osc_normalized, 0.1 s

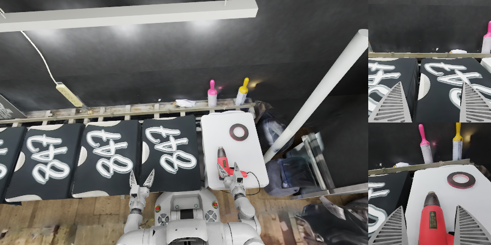R 346 -272 140, 84 4 -54, -2 -99 -10, 103. L 333 248 166, 92 -3 -39, -3 -100 2, 119. Camera 77 -8 1316, 44 -1 -90, -7 -100 -2

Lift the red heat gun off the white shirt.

[0.028, -0.003, -0.042, 0.040, 0.066, 0.009, -0.74, 0.000, 0.000, 0.000, 0.000, 0.000, 0.000, -0.98]
